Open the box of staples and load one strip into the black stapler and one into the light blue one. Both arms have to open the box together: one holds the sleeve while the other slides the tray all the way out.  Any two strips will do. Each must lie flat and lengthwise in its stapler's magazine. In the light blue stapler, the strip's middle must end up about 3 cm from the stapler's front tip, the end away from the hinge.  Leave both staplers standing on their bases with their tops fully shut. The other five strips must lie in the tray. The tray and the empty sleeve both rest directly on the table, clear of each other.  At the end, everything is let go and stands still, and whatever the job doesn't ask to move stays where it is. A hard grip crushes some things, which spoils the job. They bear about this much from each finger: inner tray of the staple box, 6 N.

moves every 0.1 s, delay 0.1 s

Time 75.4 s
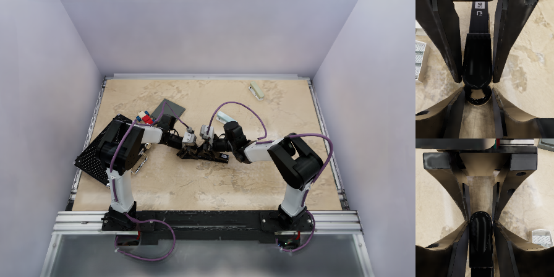C562 R492722357410541516518501598030 L492732358590539481481497402037

R523450497 L499499502
R531444495 L499499502
R544445492
R552451491
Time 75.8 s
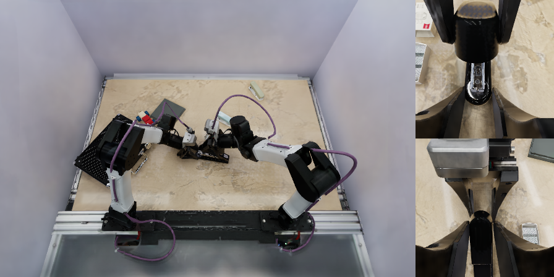C562 R497709356410539517519502598030 L492732358590539481480498402037

R560463490
R564474490
R567487489
R569497488
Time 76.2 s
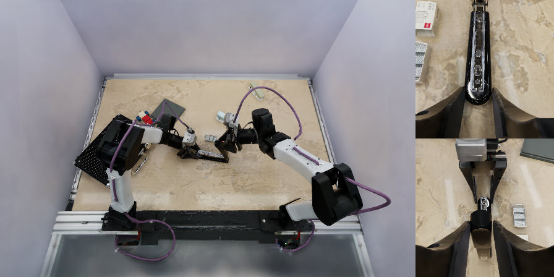C562 R514696354408537516518503598028 L492732358590539482481498402037

R567510486501498498500
R566520485501498498500
R560533485502497497500
R556542485502497497500
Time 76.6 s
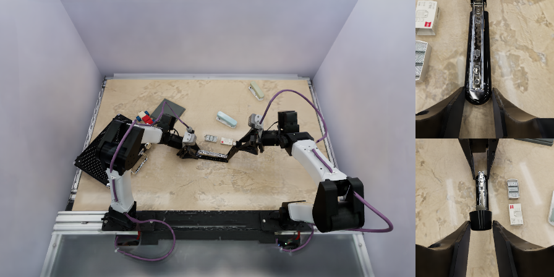C562 R534697351408536517520504598028 L492732358590539482482497402037

R545549486503496497500
R537552486503495496500
R525549486504494496500
R517544486504494497500 L502499498
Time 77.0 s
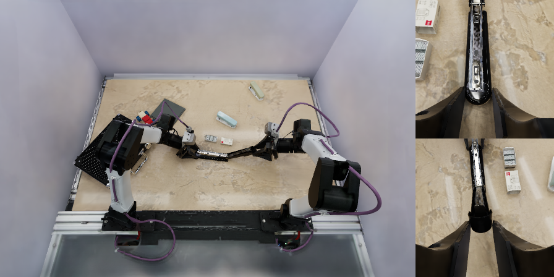C562 R548708350409536519522506597028 L491732358590539482482497402037

R510540486504495498500 L503499498
R506537487503496499500 L502499499
R502533488502497500500 L502499499
R499530489501497501500 L502499499
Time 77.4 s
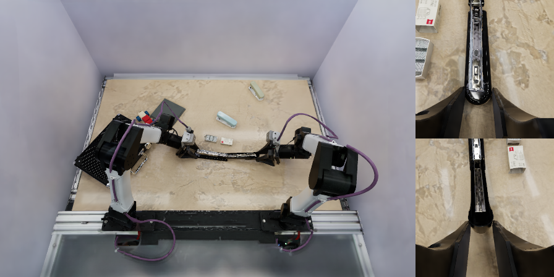C562 R554721349410540517519501598028 L491732359590539483482498402037

R497519490500498502500 L502499499
R496509491500498503500 L502499499
R495502491500498504500 L502499499
R495500491500499504500 L502499499
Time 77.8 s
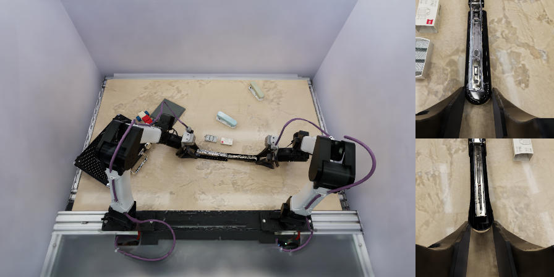C562 R555727349410541517518500598028 L491732359590539483482498402037

R495499491500499504526 L502499499499500499521
R495499491499499504526 L502499499499500499521
R495498491498499504520 L502499499499500499517
R495497492498500504500
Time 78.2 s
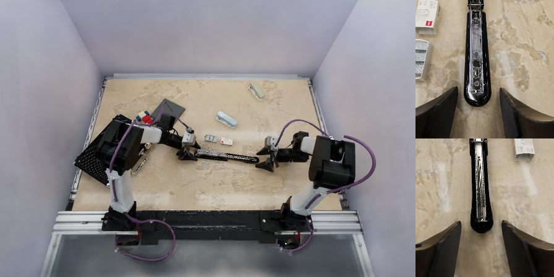C562 R554728349410541516517497599052 L492732359590539482482498402056

R496498492496500504500
R497499493496500503500
R499498497497500502500
hold
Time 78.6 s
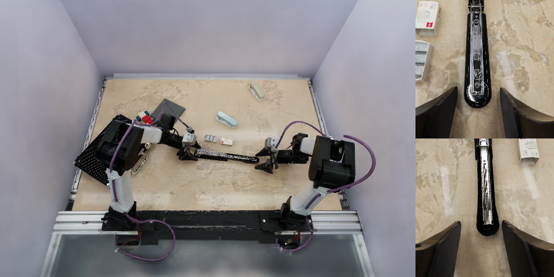C562 R553728347409538515516500599053 L492732359590539482482498402057

hold
R501499502 L498501500
R501500503 L499501500
R501500503
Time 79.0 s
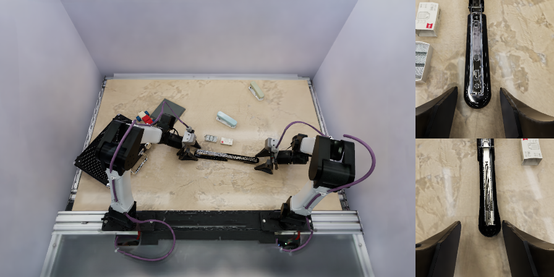C562 R553727346409538515516501599053 L492732358591538482482498402057

R502500503
R502500503
R501499502
R501500501
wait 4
R500491501 L491496501
R500482501 L482491502
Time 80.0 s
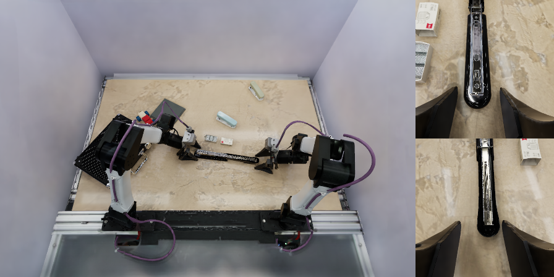C562 R553727346409538515516501599053 L492732358591538482481498402057

R500464501 L474484497500499500500
R500450500 L469475494501498500500
R490449513500503499500 L487477468503494500500
R480456525497506499500 L504484441502492499500
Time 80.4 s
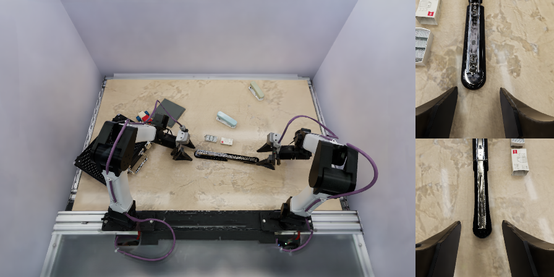C562 R554717349409538516517497599053 L485729358591539485485496401057

R466474542494510499500 L516495427500490500500
R460488560495514498500 L525496444503488500500
R460496576496518497500 L522495476506486500500
R462498586499521496500 L517494493506484500500
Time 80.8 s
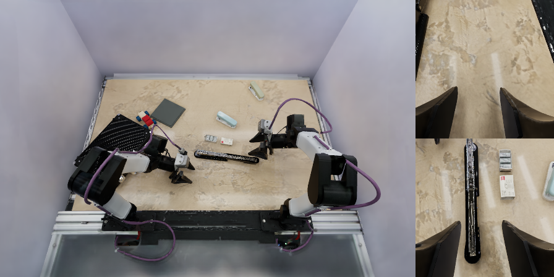C562 R543710357410540517519502598053 L487728329591539485487492401057

R463497592500522496492 L511492511506486499500
R463494594503523496492 L507493517506488499500
R462491592504523497495 L504495519505491500500
R462491589505523497500 L503498515504493501500
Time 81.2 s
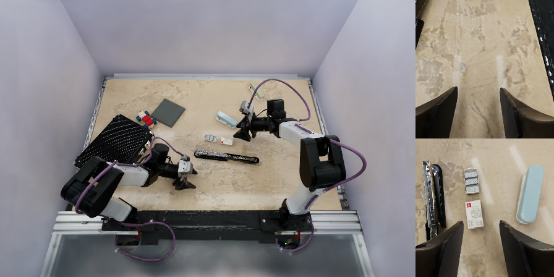C562 R529712379415545526532506594046 L490727326592538493495494400057

R466492580504521497500 L502499512504495501500
R471493572504519497500 L501499511504495501500
R481496554504516498500 L501499509503497501500
R489500540504513499500 L501500505502498500500
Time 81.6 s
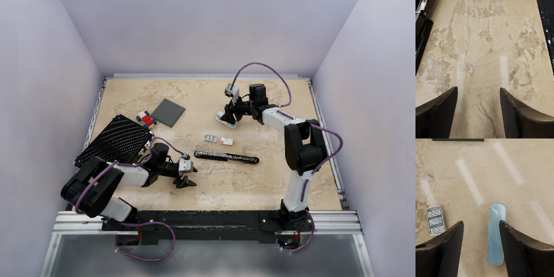C562 R518712400421548538545504589046 L490727329592539497499496400057

R496500525504510499500 L501500503
R498497519505508500500
R498492517507506500500
R496489516508505501500
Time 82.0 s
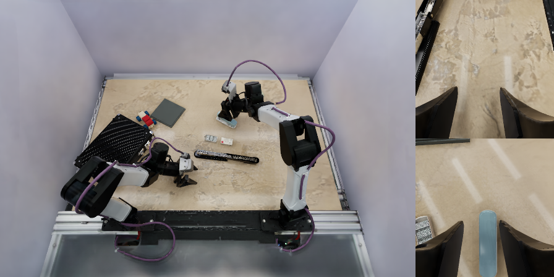C562 R517714404424551541551506586046 L490726330592539500500498400057

R496489515508504501500 L500501498
R496489514507504501500 L500502498
R496490512507503501500 L500501499
R498492510505502500500 L500501498
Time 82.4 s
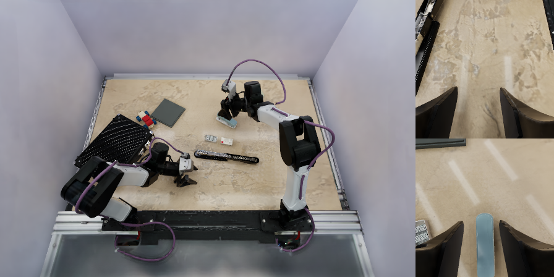C562 R516714406425550544553504585046 L490726330592539500500498400057

R499494508504501500500 L500501499
R500496505
R500499502
hold
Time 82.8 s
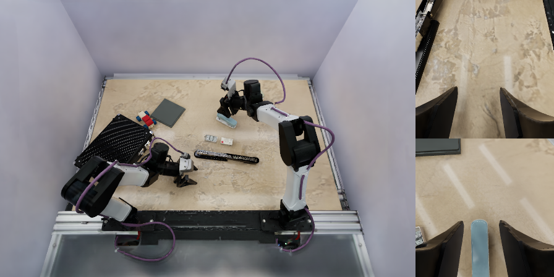C562 R516711409426547547554500584046 L490727330592539499500498400057

R500502499
R500502499
hold
hold
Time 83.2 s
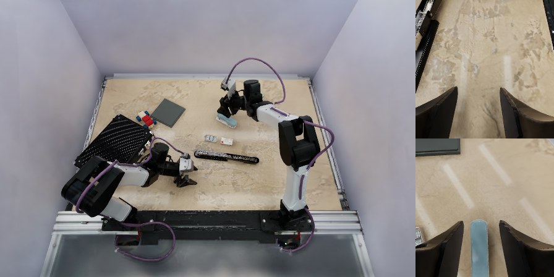C562 R516712409426547548554500584046 L490727330592539499500498400057

hold
R500501498
R500501498
R500501498
R501510496
R501519494499498500500
R501527493
R502534492499497500500
R502535492
R501531494
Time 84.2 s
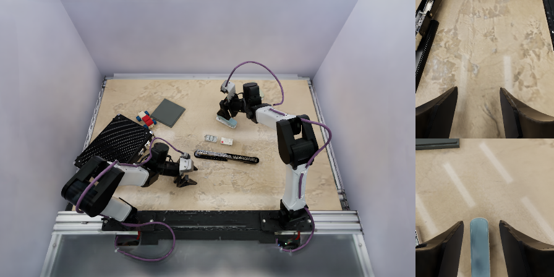C562 R516718408426548546554501584046 L490727330592539499500498400057

R501519496502498501500
R501510497502498501500
R501504497502498501500
R501503497
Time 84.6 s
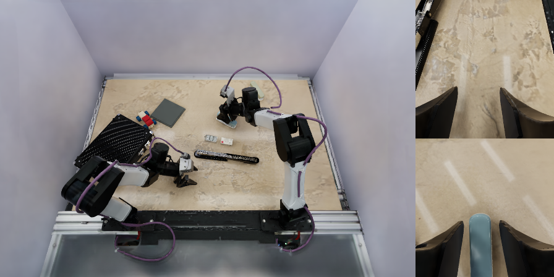C562 R516723408426549546553502585046 L490727330592539499500497400057

R501503496
R501504496
R502504496
R502503497
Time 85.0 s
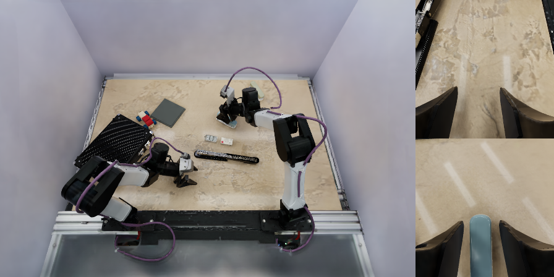C562 R516723407425548545552501585046 L490727330592539499500497400057

R502501499
hold
hold
hold
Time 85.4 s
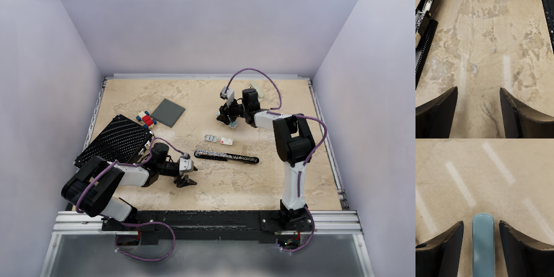C562 R515724407424547545551501586046 L490727330592539499500497400057

hold
R501501500500501500463
R501500500500501500463
R501500500500501500474
R500500500500501500481
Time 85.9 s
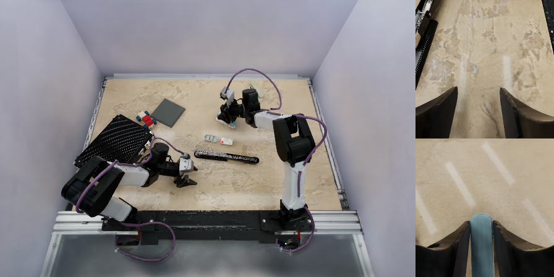C562 R515724407424547545551501586028 L490727330592539499500497400057

R501500500500501500481
R501500500500501500481
hold
hold
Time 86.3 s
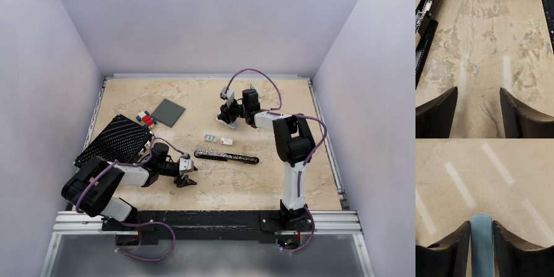C562 R515724407424547545551500586028 L490727330592539499500497400057

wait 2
R500490500
R501481500
R500462499
R500442498
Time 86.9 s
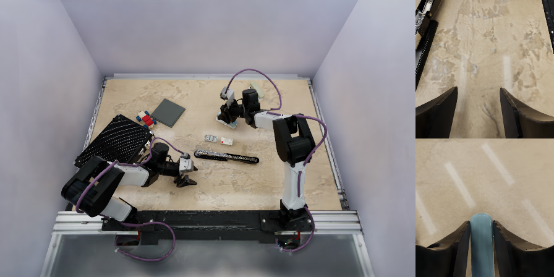C562 R516724406424548545551501586028 L490727330592539499500498400057

R495436482501496500490
R490435467504492502490
R487451448504488502490
R483473432502484501490
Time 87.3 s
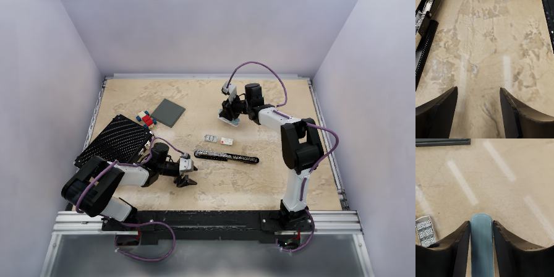C562 R517711401424549544551501586028 L490727330592539499500498400057

R478490423500481501490
R478494423500480501490
R479490426502480502490
R480484429504481503490
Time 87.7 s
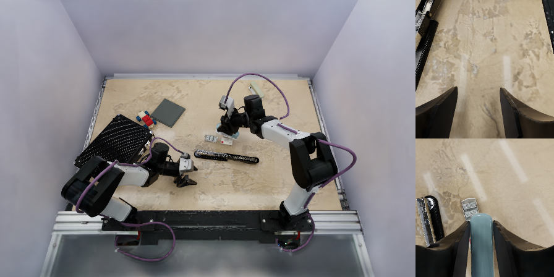C562 R513710378420550532539504592028 L490727330592539499500498400057

R479482429505481503490
R480485428504481503490
R480487428503481503490
R482490428502481503490
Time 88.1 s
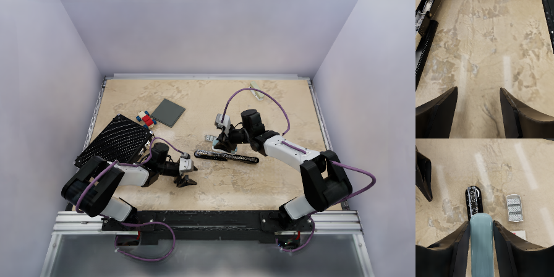C562 R508707356415549520524502597028 L490727330592539499500498400057

R483496429501482502490
R484500430501482502490
R488520449500487502490
R491536471501491502490
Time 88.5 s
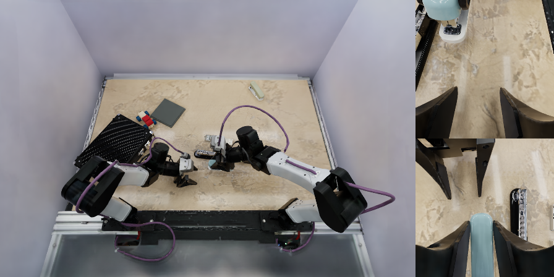C562 R504709334413549505506501600028 L490727330592539499500498400057

R494538492501496502490
R491531501502498503490
R488513505505498506490
R487504507507498507490
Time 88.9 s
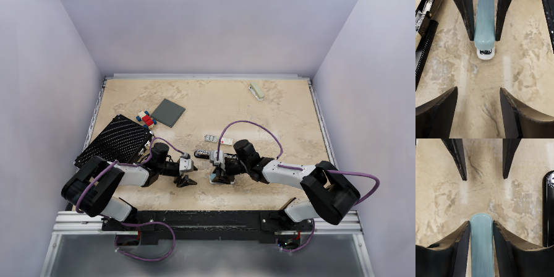C562 R506723328415552499503506600028 L490727330592539499500498400057

R488498506505498506490
R491499503503498503490
R493499501
R495499500
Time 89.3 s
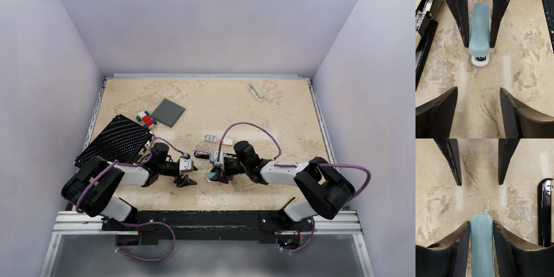C562 R504724329412548501502501600028 L490727330592539499500498400057

R495499500
R495499500
R495499500
R496499500
R497499500
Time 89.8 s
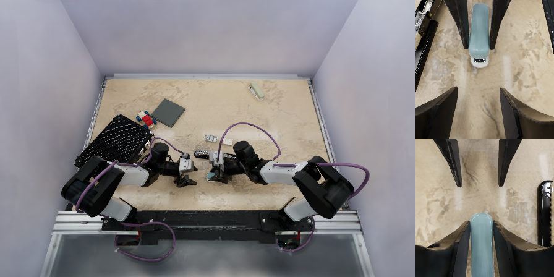C562 R503724329412547501501501600028 L490727330592539499500498400057

R498499500
hold
hold
hold
hold
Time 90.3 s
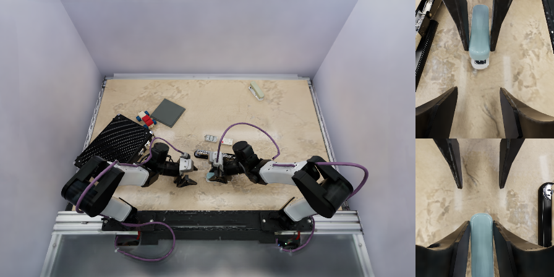C562 R503724329412547500501500600028 L490727330592539499500498400057

hold
hold
L507504500
L514508500
